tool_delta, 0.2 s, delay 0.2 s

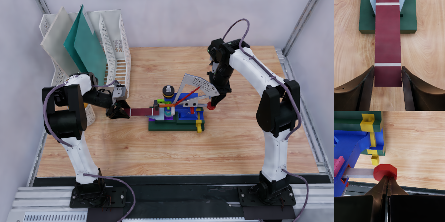R 178 788 536, -14 99 -2, 99 14 -2, 0. L -169 847 529, 87 49 1, 0 1 -100, 35. Camera 920, -1 85 53, 100 1 0

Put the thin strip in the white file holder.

R499502516497496500500 L512518469497485482465
